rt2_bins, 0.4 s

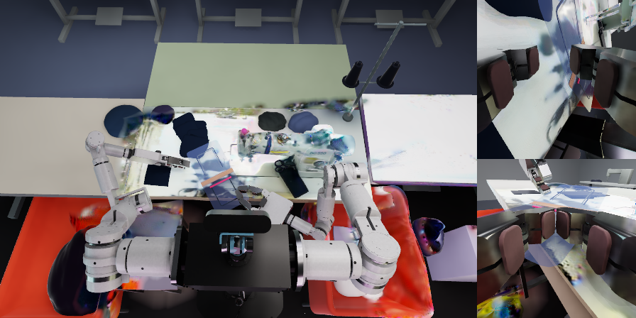R 397 17 20, 52 84 -13, 85 -53 0, 17. L 524 292 43, 6 -85 -53, -29 -52 80, 55. Camera -129 -10 1393, 46 2 -89, 2 -100 -1

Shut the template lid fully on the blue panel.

0 128 128 128 128 128 128 212 134 112 127 128 128 128 118
